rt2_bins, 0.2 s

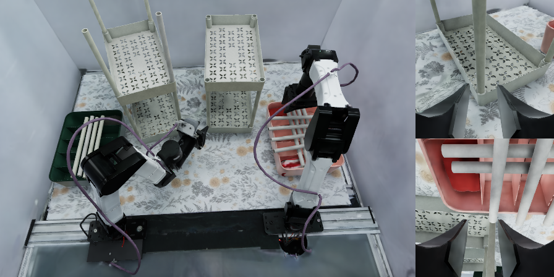R 394 -328 148, 6 -1 -100, -100 0 -6, 35. L 340 -3 125, 85 -52 6, -53 -85 0, 34. Camera -173 -25 929, 49 0 -87, -4 -100 -2

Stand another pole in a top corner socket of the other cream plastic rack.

0 128 128 129 128 127 128 156 128 128 128 128 128 128 156
